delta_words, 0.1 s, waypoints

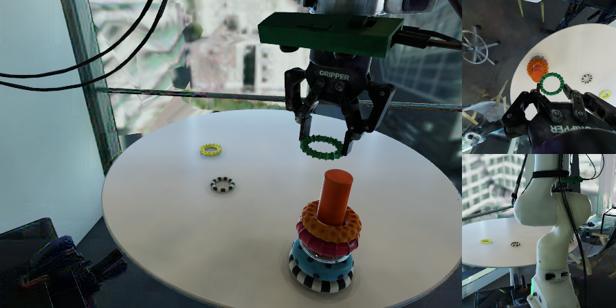R 138 188 386, 1 100 3, -76 -1 65, 62. Camera 417, 0 47 88, 100 0 0

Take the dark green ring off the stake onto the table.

R left 66 down 1 away 49 tipnear 2 cw 1 close 40
